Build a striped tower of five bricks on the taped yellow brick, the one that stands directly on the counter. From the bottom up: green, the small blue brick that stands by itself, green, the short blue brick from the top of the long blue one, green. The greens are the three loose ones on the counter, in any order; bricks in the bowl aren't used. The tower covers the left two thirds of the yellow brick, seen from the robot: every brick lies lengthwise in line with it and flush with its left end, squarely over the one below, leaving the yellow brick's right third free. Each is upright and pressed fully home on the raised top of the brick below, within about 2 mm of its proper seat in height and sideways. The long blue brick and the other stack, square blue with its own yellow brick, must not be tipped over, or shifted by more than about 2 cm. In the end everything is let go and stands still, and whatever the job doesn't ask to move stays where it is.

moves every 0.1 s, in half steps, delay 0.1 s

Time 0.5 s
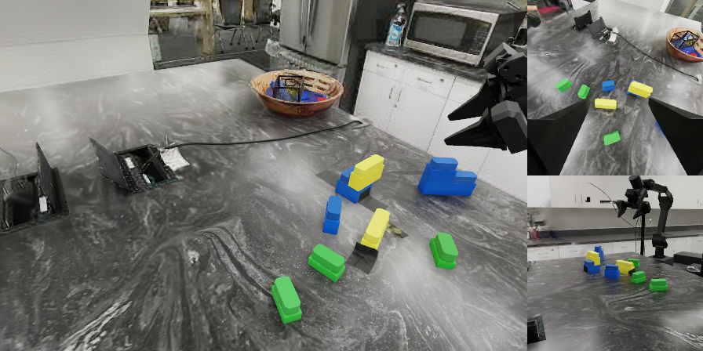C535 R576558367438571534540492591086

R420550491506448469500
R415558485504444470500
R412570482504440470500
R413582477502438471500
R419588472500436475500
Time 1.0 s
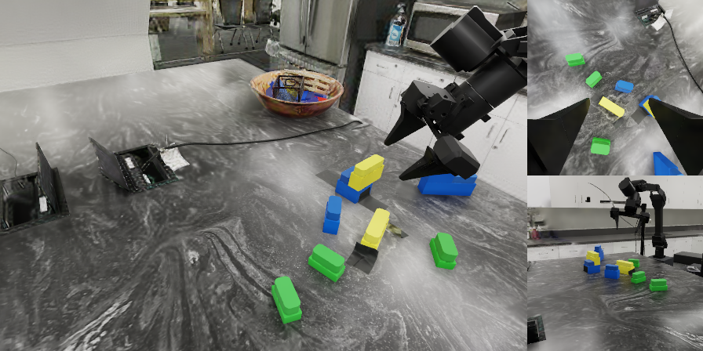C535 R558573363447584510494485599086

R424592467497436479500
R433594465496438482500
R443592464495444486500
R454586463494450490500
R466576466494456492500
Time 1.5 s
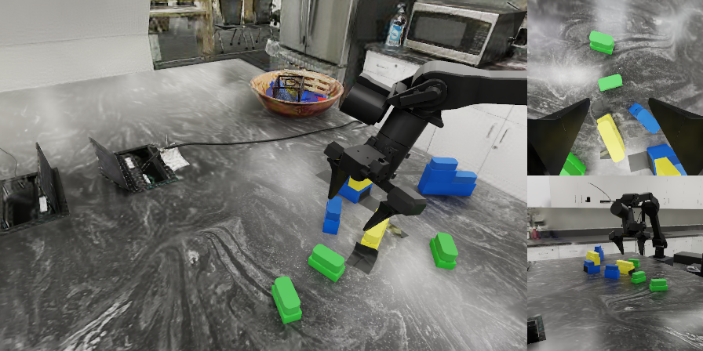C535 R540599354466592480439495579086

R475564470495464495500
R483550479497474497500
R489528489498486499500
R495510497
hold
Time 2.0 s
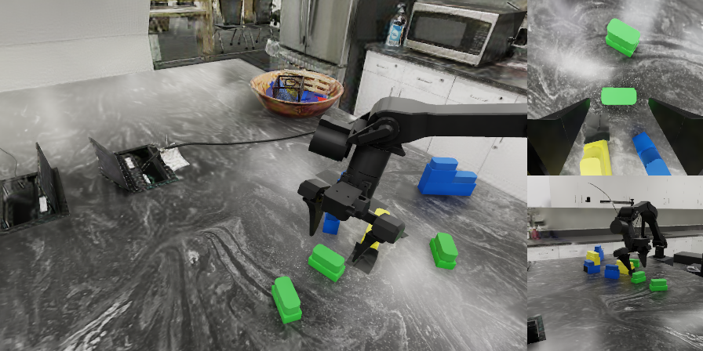C535 R536610349473592471425499566086

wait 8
R499510498
R499520496
R498526493501502498500
R496526493
R495520495500502500492
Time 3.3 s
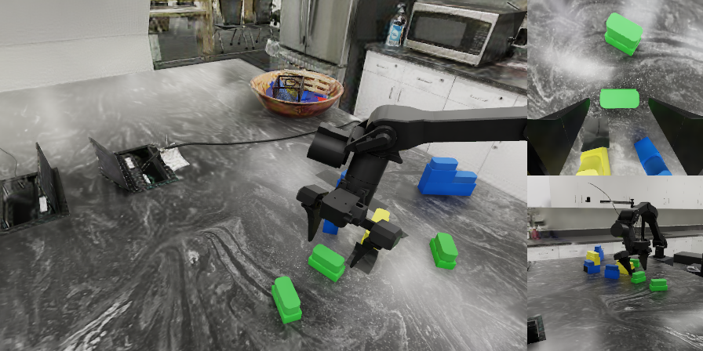C535 R536614348473592471426499567086

R495520495500500500492
R498512499500500500460
R500502500500500500460
R500500500500500500460
R500500500500500500460
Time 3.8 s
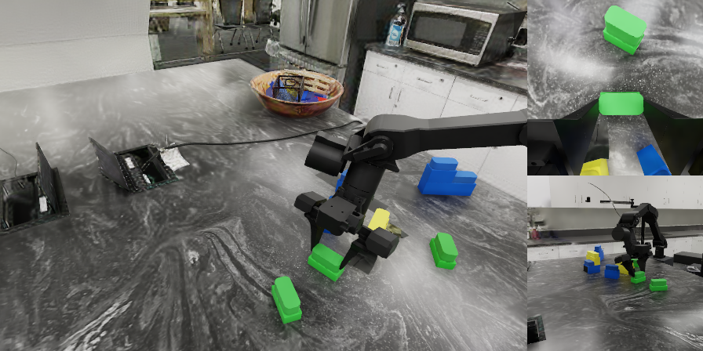C535 R535616347473592471426499567054

R500500500500500500460
R500500500500500500460
R502490499500502500490
R504480499501506498490
R505474497501514496490
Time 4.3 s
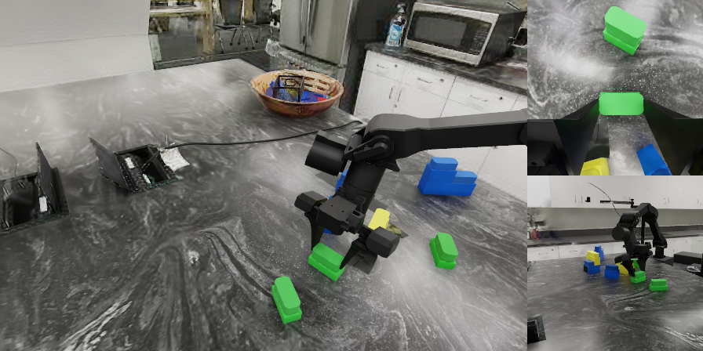C535 R535615347473592471426499568054

R509474498502522494490
R511476499502524494490
R511476499503524495490
R509476498503526497490
R509474498501526496490
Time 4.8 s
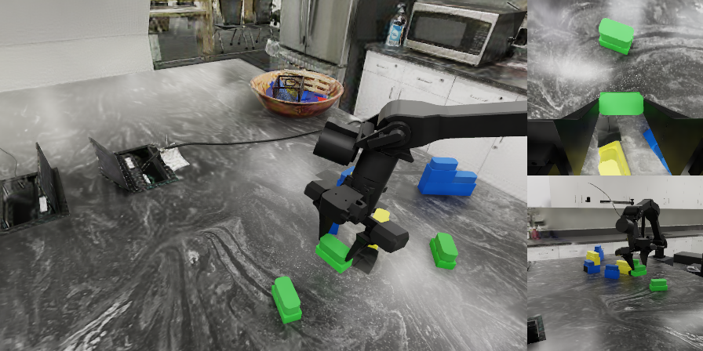C535 R538609347472594478440501580054

R509476498501526496490
R509474498502526499490
R511476499502526499490
R511476499502526499490
R511474499502526499490
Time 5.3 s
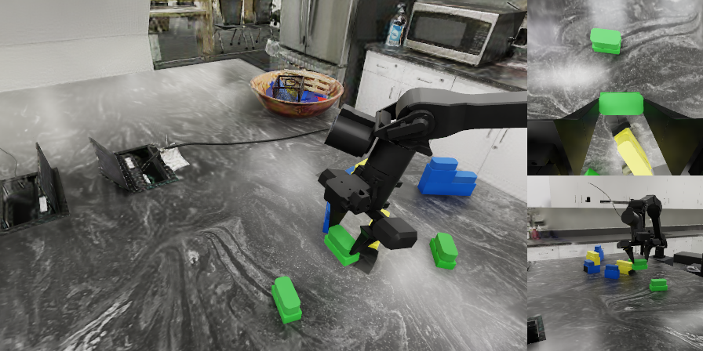C535 R540602346471595488462500592054

R511476499500524500490
R505486497500514500490
R502494499
hold
hold
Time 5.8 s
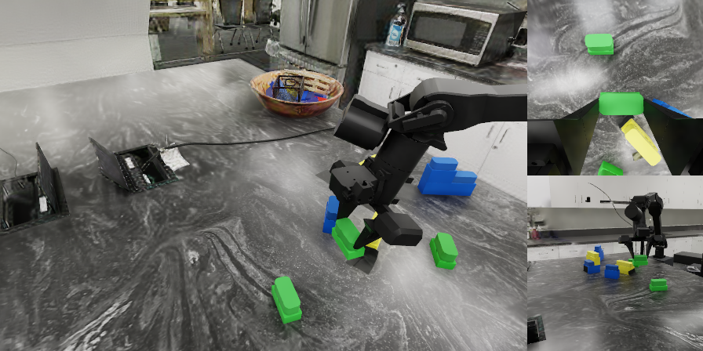C535 R541599346470595492473500596054

hold
R503500503500504500490
R512498508500514500490
R526496517502528501490
R539494525501542502490
R551494526501550502490
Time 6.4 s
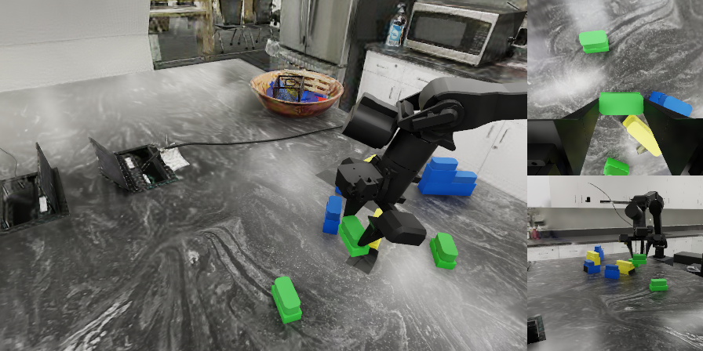C535 R545598348469595496485499599054

R561496529501556504490
R567498528500558506490
R567504526500558508490
R565506522499554510490
R557506520499546510490
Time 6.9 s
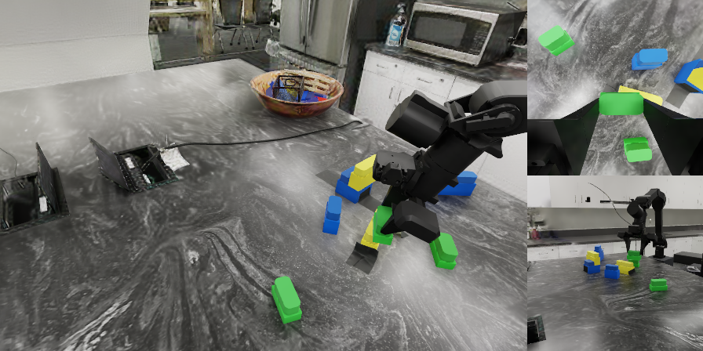C535 R561598354467593514533498594054

R548506515500536508490
R529502508501522504490
R512502501499510502490
hold
hold
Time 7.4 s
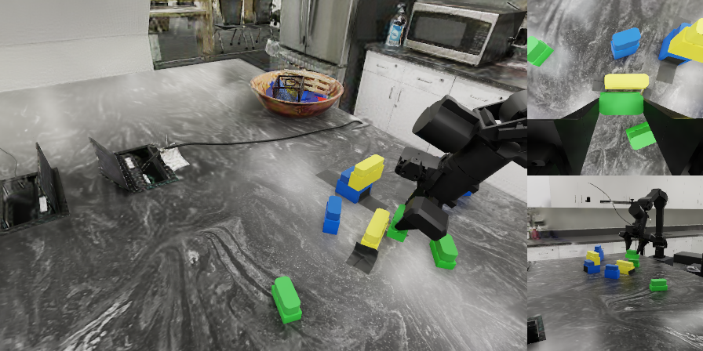C535 R569599357467592522553499585054

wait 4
R488500505
R480504511
R475504514
R477506515
R485504508
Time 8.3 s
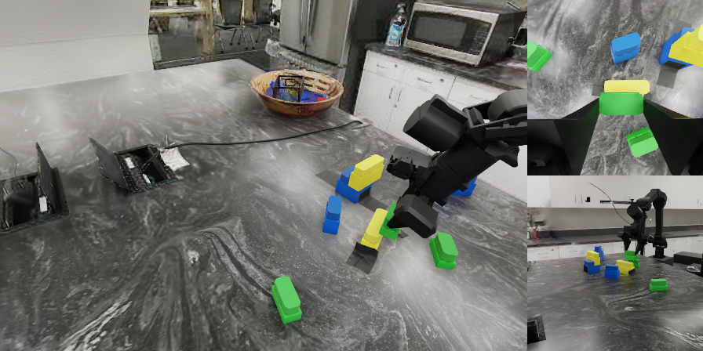C535 R565599359467592522554500584054

R487504509
R483504510
R483504508
R490508508
R490512506
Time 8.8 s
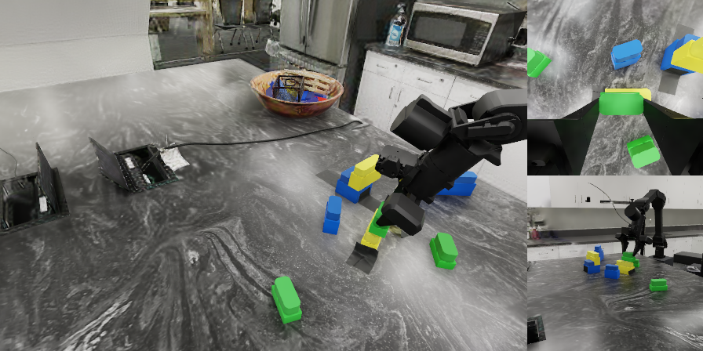C535 R561600361467592522554500584054

R493514504
R497514503
R498512499
R500512500
R500512500
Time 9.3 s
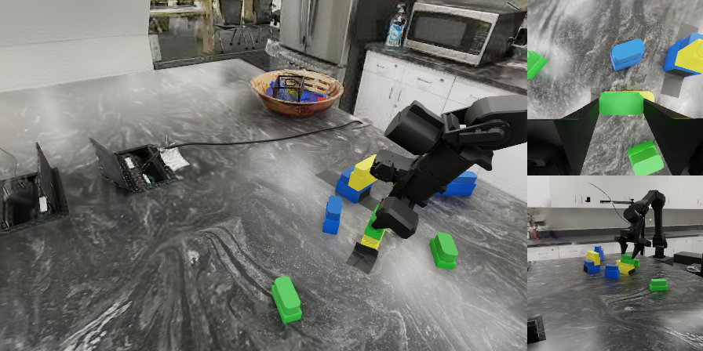C535 R560603362466592522554500584054

R502512501
R501512498
R501512498
R502512501
R500510500
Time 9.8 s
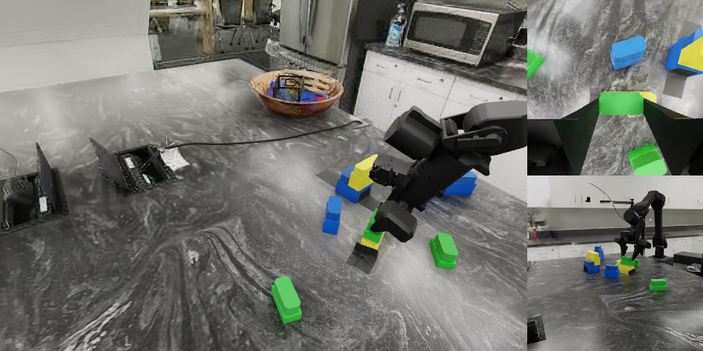C535 R560605362466591522554500584054

R500512500
R502510501
R502512501
R500510500
R502512501
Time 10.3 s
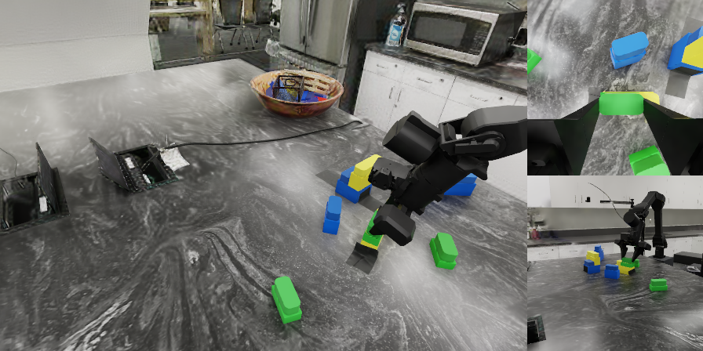C535 R560607362466591522554500584054

R502510499
R502510499
R502510499
R503510497
R502508501
R502510501
R504510499
R502508499
R502510501
R502508501
R502508499
R502508499
R502510499
R502508499
R502508499
R502508499501498498534
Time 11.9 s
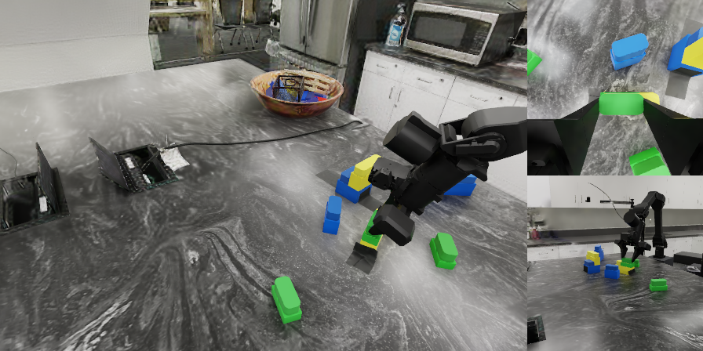C535 R560607362465591522554500584054

R502506499501498498534
R504504499499500498531
R500494500500500500510
R501486502
R501478502
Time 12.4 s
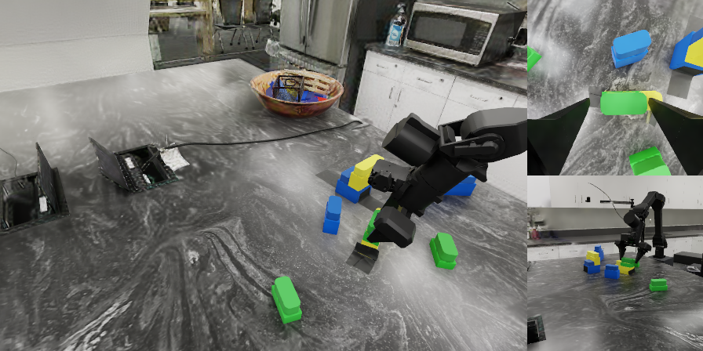C535 R560607362466592521553500585087

R497470503500496500500
R497472503501492498500
R492474506499484496500
R491478510500478494500
R494488507499484496500
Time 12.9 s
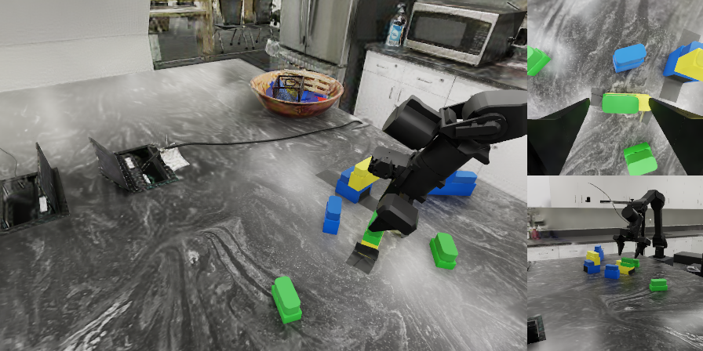C535 R559601363466593518544499590087

R498496501
hold
hold
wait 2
R492502506
R473502524501494498500
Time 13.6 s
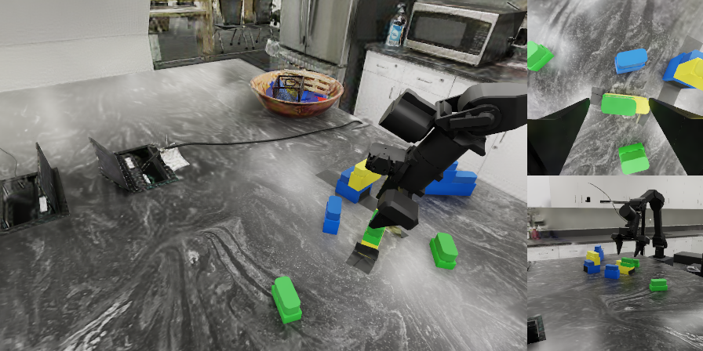C535 R558600364467593517542499591087

R452504541501484496500
R442512553499478496500
R445516558499478496500
R455520550499482498500
R472514534498488499500
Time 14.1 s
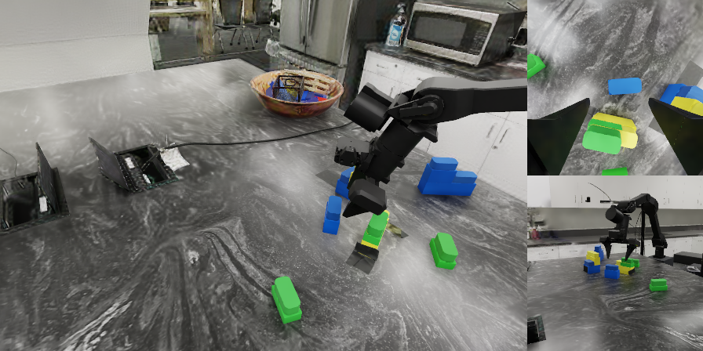C535 R546604376468594511528499596087

R489506511
hold
hold
hold
hold
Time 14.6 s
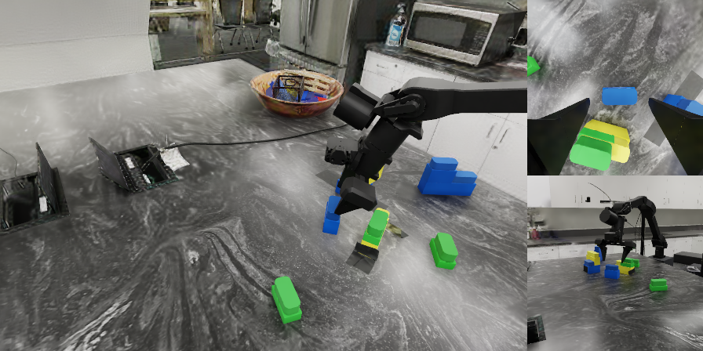C535 R544605378467594509525500597087

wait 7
R499500502505506512500
R499500502508510525500
R498510499506508522500
R496514501503504511500
R493516502
R493516502
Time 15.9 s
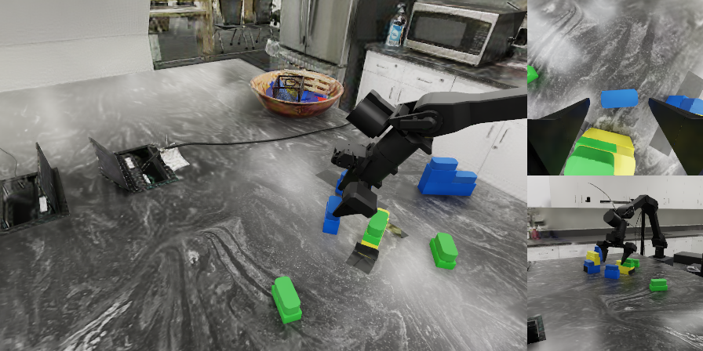C535 R544607378456589515530499595087

R496516501
R496516501500500500492
R494514500500500500492
R498512501
R500506500500500500460
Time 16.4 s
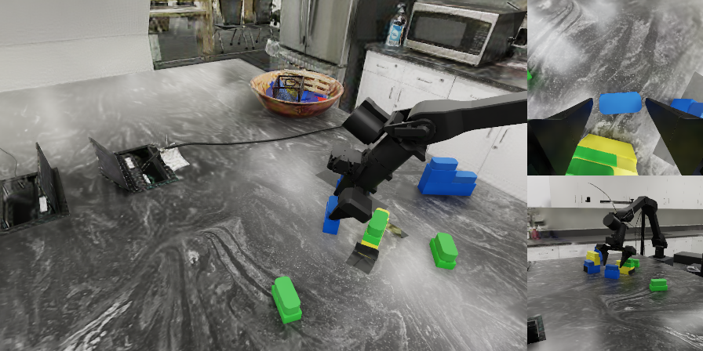C535 R543610378456589515530499595078

R498500499500500500460
R499502498500500500460
R500500500500500500460
R502502501500500500460
R500498500500500500460
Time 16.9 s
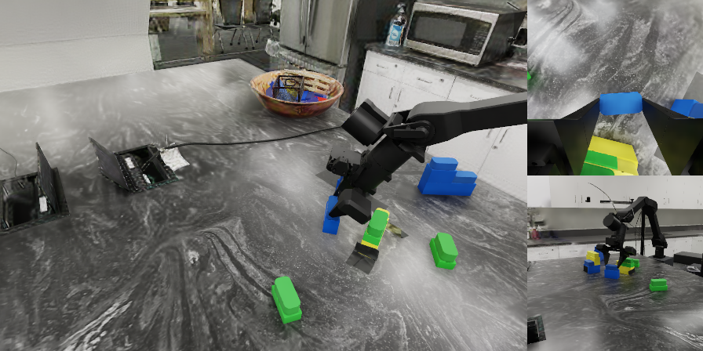C535 R542610378456588515530499595054

R502492501
R501482498
R504480499500510500490
R504478499500518500490
R507480498498520499490
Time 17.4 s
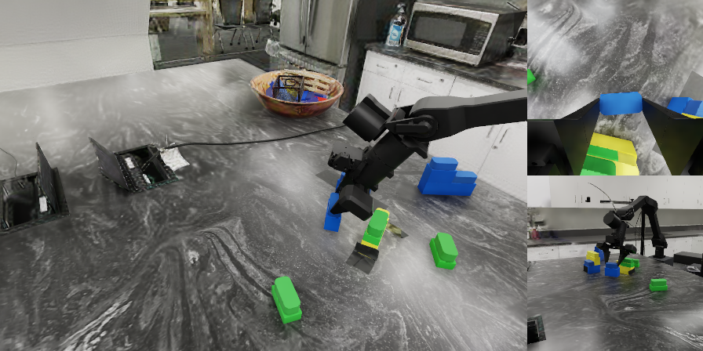C535 R543607378457589517536499593054

R509480496498520499490
R504488499500512500490
R502496501
hold
hold
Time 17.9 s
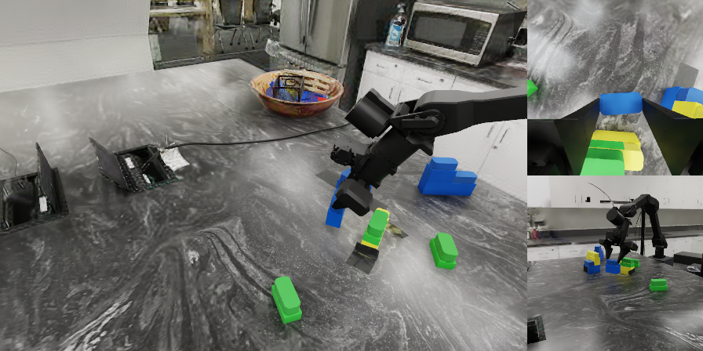C535 R544605378459589521544499590054

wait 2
R505480489500506500490
R520434466500520500490
R534400445499530502490
R531410453499528504490
R516458478499514502490
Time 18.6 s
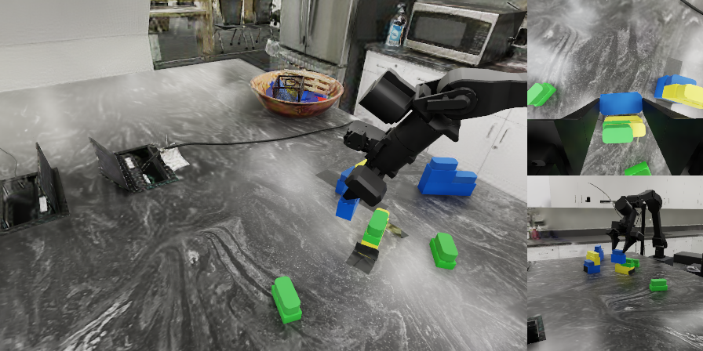C535 R549589369462588527558500581054

R503492495
hold
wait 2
R509502496
R520502487
R523504483
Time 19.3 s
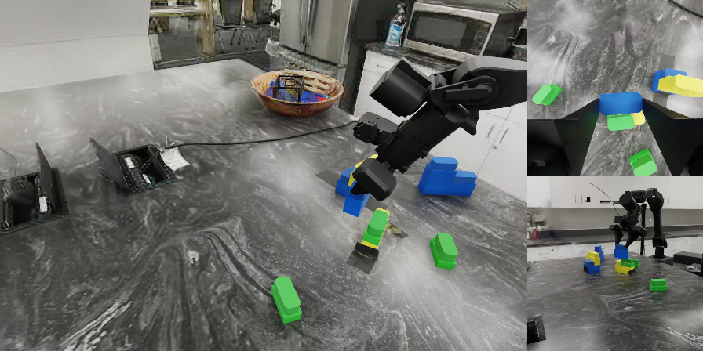C535 R550588368463589528559500581054

R523502483500498500490
R525502486
R525502486
R515502492
R513502489
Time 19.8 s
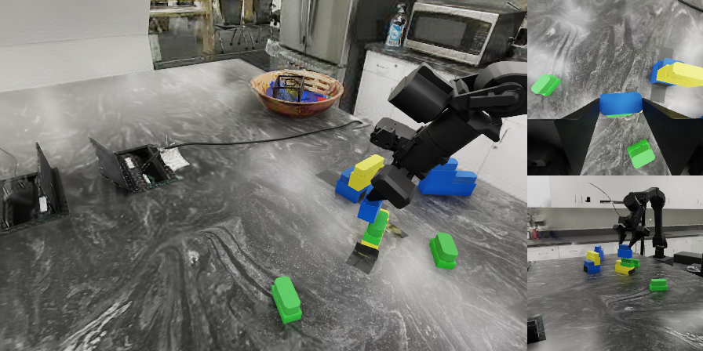C535 R556589365463589528559499581054

R515502490500498500490
R515502490
R513508491
R510510492
R507510496
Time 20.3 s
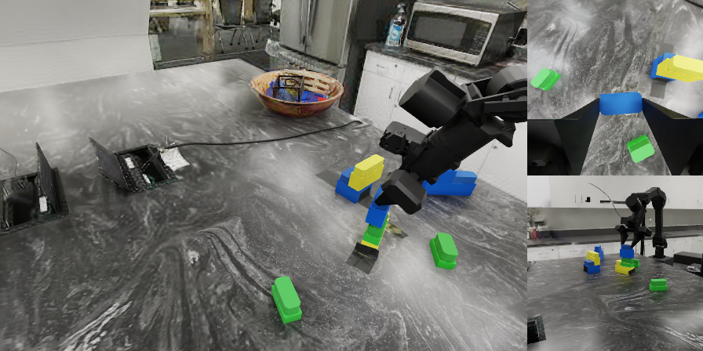C535 R560590363462588527558499581054

R503512497
R502512499
R500510500
R500510500
R501508498
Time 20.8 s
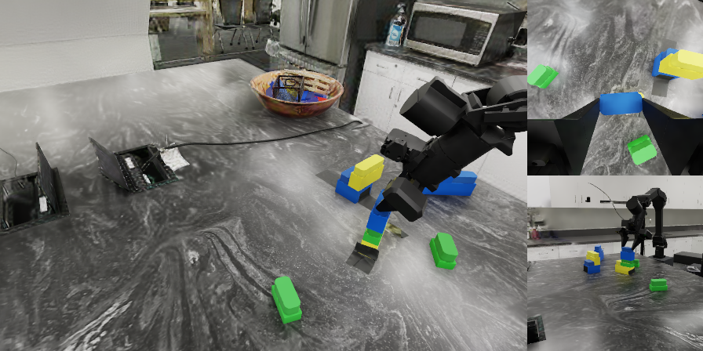C535 R560593362462588528558499582054

R501510498
R501510498
R500510500
R502510501
R501510498
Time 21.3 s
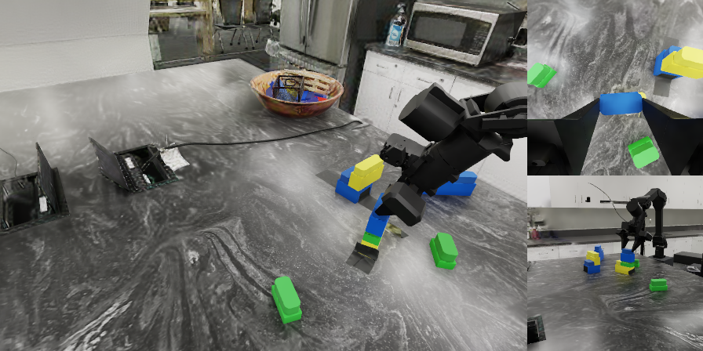C535 R560595362462588528558500582054

R501510498
R502510499
R502512501
R500510500
R502508499
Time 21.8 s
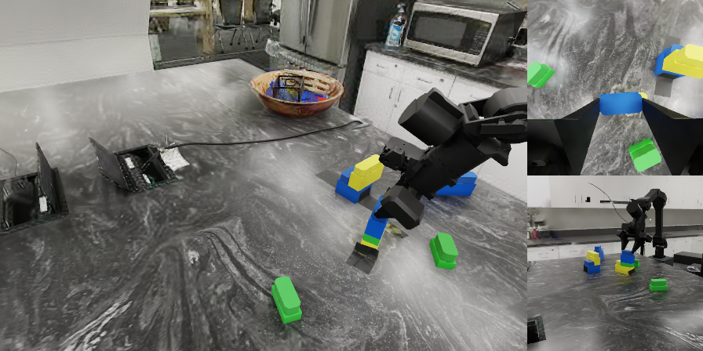C535 R560596362461588528558499582054

R502506499
R501508498
R502504501
R502504501
R502504499
R502506499
R502506499
R502506501
R501504498
R502506499
R501504498
R501506498
R501502498499498498534
R502502501499498498534
R502500501501500498531
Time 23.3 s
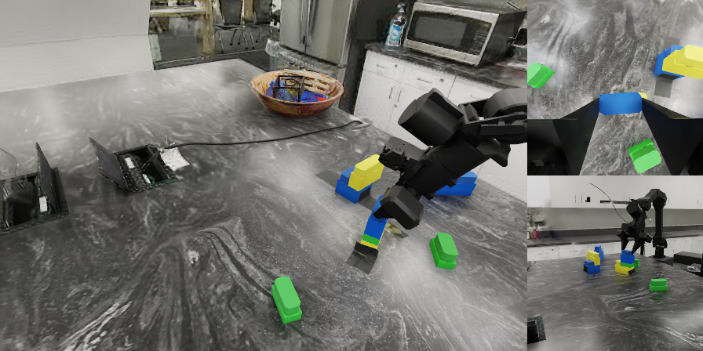C535 R561598362463589527558499582076

R500490500500500500510
R498480499
R498474499
R502472499501492502500
R507474498501484502500
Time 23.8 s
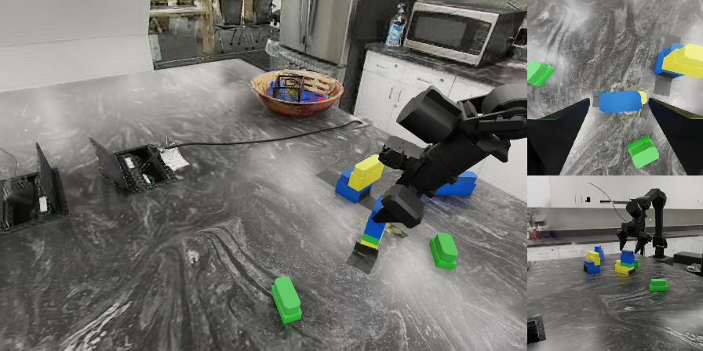C535 R561595362463589526557499582086

R508476494499480502500
R510478494499482502500
R507484496499488502500
R502490499
R498494499
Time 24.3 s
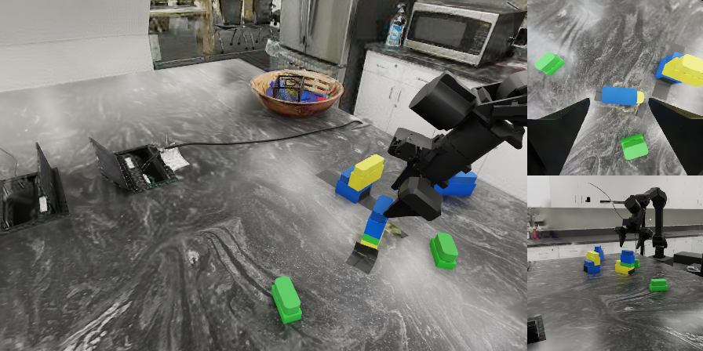C535 R563591361459589521546500589086

R498494499
R498492499
R498494499
R498496499
hold
hold
